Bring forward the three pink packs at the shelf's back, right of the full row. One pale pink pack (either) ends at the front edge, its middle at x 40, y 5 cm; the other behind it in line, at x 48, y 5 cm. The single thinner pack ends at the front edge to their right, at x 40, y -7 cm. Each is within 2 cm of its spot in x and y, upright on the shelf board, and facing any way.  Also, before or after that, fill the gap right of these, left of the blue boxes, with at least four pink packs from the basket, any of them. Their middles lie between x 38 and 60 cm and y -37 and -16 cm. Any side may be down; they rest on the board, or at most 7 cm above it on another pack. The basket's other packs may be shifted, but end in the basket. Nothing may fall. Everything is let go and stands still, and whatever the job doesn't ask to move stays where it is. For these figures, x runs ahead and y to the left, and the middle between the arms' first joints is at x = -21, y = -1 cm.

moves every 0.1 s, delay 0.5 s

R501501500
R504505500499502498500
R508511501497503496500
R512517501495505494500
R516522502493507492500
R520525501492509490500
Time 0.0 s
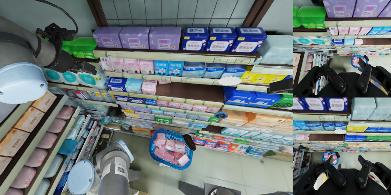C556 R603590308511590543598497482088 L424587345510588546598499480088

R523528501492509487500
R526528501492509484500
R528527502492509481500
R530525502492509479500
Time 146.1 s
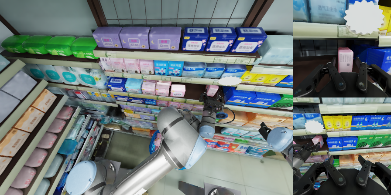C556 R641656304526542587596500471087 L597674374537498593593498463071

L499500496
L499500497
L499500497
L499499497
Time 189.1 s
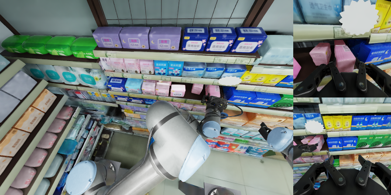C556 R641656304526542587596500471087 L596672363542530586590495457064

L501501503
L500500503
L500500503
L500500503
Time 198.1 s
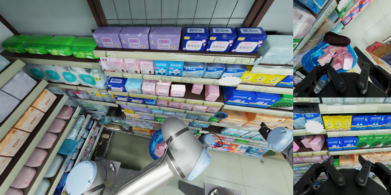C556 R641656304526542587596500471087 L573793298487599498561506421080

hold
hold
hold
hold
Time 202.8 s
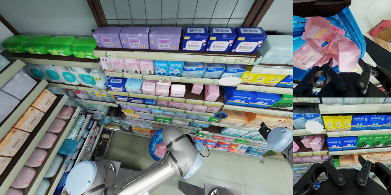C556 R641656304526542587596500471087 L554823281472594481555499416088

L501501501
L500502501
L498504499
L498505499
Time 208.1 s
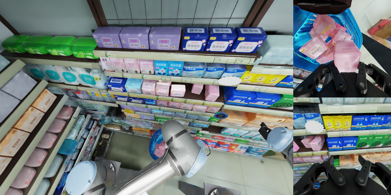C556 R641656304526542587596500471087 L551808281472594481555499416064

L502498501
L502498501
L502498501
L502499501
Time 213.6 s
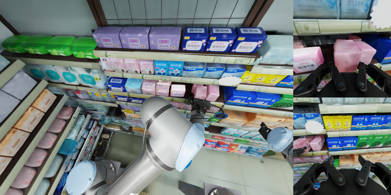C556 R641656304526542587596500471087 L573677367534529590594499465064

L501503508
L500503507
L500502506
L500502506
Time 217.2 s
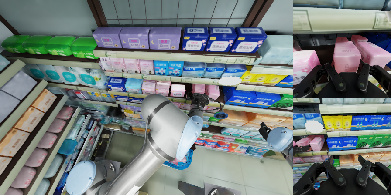C556 R641656304526542587596500471087 L575680377533529590594499465080

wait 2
L499499496
L497498492
L497497489
L497496489
L498497491
L498497492
L498498492
L498497492
L498498493
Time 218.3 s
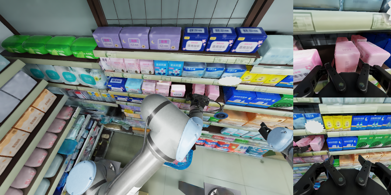C556 R641656304526542587596500471087 L574679375533530589594499465080

L499498494
L499498495
L500498495
L499498495
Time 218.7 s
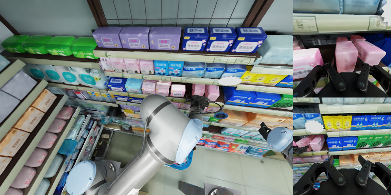C556 R641656304526542587596500471087 L573678372533530589594499465080

L499499495
L499499496
L500499496
L500499496
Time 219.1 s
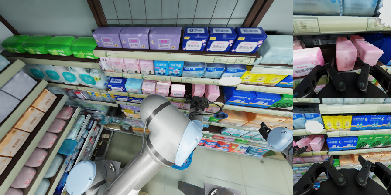C556 R641656304526542587596500471087 L572678371533530589594499465080

L500498496
L500499497
L500499497
L499499496
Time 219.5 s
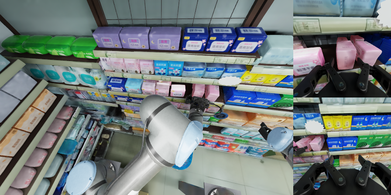C556 R641656304526542587596500471087 L572678369533530589594499465080

L499499496
L500498496
L500499497
L500499496
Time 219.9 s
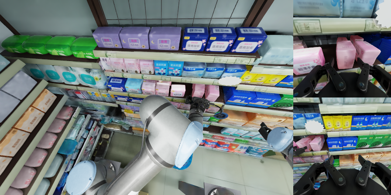C556 R641656304526542587596500471087 L572677369533530590594499465080

L500499498
hold
hold
hold
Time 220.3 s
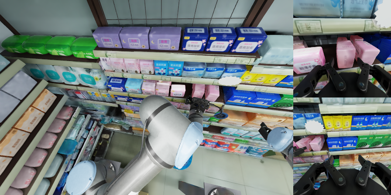C556 R641656304526542587596500471087 L571677368533530590594499465080

hold
L498499480
L492496439500501501500
L483492404
L481491413500502501500
L488495455
L496499488
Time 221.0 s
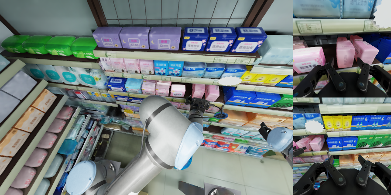C556 R641656304526542587596500471087 L571677366533530590594499465080

hold
hold
hold
hold
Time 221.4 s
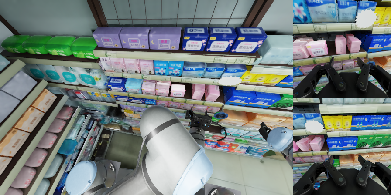C556 R641656304526542587596500471087 L566674339535530589593500464080

hold
hold
hold
hold
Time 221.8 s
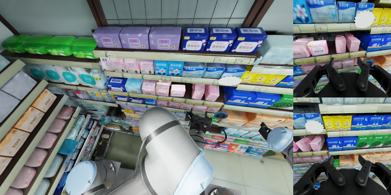C556 R641656304526542587596500471087 L565674337535530589593500463080

hold
hold
hold
hold
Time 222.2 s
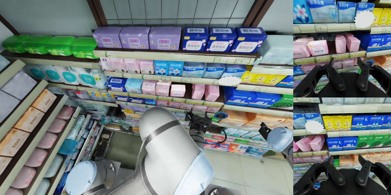C556 R641656304526542587596500471087 L565674337535530589593500463080

hold
hold
hold
hold
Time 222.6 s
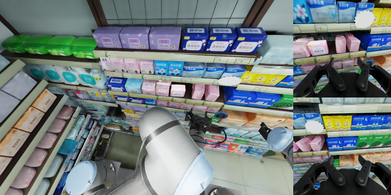C556 R641656304526542587596500471087 L565674337535530589593500463080

done
